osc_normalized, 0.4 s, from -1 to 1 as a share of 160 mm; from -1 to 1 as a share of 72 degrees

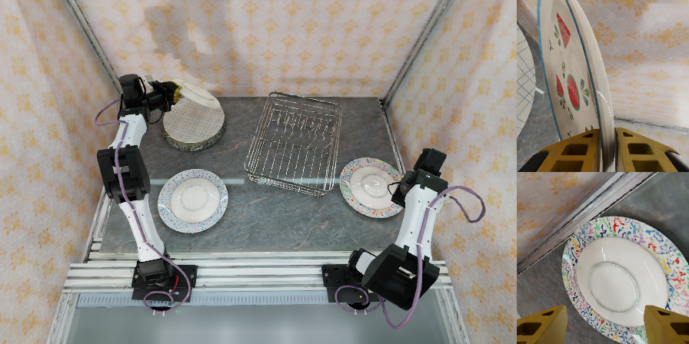R 227 -462 165, 33 -34 -88, -76 46 -47, 48. L 604 288 222, 74 -62 -26, 19 -18 97, 8. Camera -153 21 971, 49 -2 -87, -1 -100 2

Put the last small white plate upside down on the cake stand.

[0.000, 0.000, 0.000, 0.000, 0.000, 0.000, -0.07, 0.002, 0.017, -0.211, 0.000, 0.002, 0.000, 1.00]
